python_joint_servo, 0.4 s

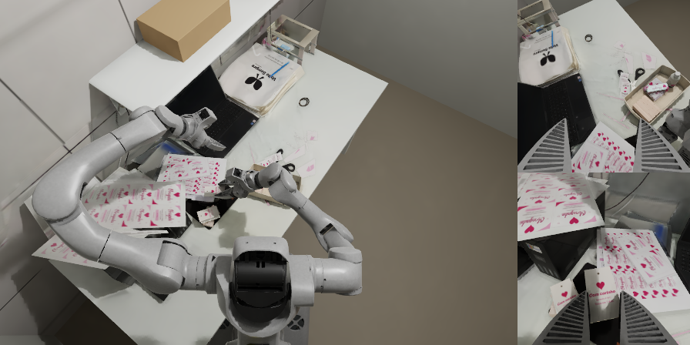R joints -26 -17 -43 -124 -13 -71 62, 411 176 150, 12 71 -70, 99 -17 0, 44. L joints -109 60 148 -120 -91 48 -18, 529 177 381, 43 -33 -84, -81 -55 -20, 97. Camera -138 2 1374, 46 1 -89, 2 -100 0
right.servo_j([-0.455, -0.299, -0.754, -2.157, -0.230, -1.244, 1.075])
right.gripper.move(0.044)
left.servo_j([-1.907, 1.046, 2.578, -2.095, -1.595, 0.834, -0.320])
left.gripper.move(0.097)

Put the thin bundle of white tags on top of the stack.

right.servo_j([-0.484, -0.319, -0.849, -2.198, -0.179, -1.209, 1.014])
right.gripper.move(0.024)
left.gripper.move(0.098)
